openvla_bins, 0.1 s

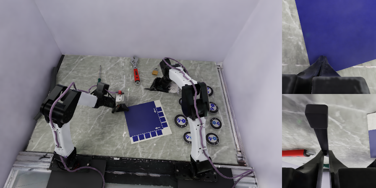R 71 -31 1061, -29 42 86, -17 86 -48, 9. L -82 90 1005, 91 25 33, -4 85 -53, 0. Camera 920, 1 -53 -85

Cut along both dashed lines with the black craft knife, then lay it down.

128 127 128 129 128 128 1 128 127 128 128 128 128 0
